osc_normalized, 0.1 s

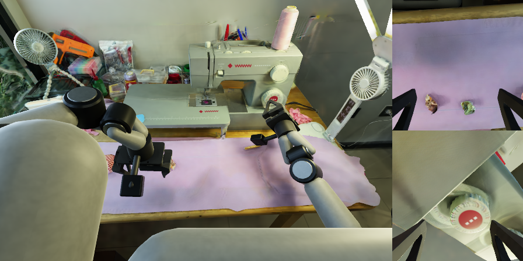R 582 -214 120, 100 -1 -2, 3 70 71, 70. L 344 190 94, -1 3 -100, 1 100 3, 89. Base. Camera 65 60 545, 70 0 -72, 0 -100 0

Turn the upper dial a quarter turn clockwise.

[-0.002, -0.001, 0.016, -0.006, 0.001, 0.013, -0.55, 0.000, 0.000, 0.000, 0.000, 0.000, 0.000, -0.98, 0.000, 0.000, 0.000]
